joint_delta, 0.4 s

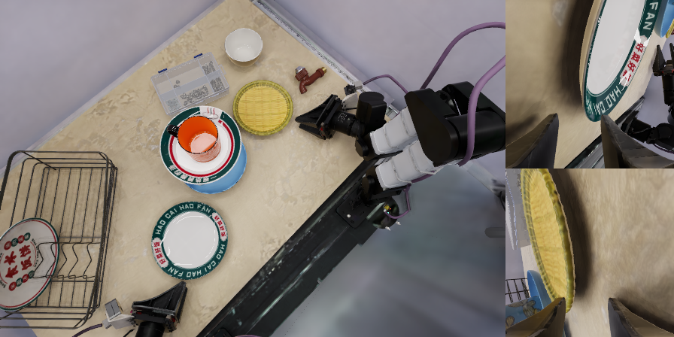R joints -33 93 4 55 -39 61, 275 -327 25, 88 18 -44, -40 -19 -90, 35. L joints 25 66 9 -13 56 -24, 174 223 34, 53 -67 -53, 33 -41 85, 33. Camera 139 -1 767, 18 -16 -97, -69 -72 -1

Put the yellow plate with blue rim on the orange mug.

R510501515518519510501 L498500499513483484501
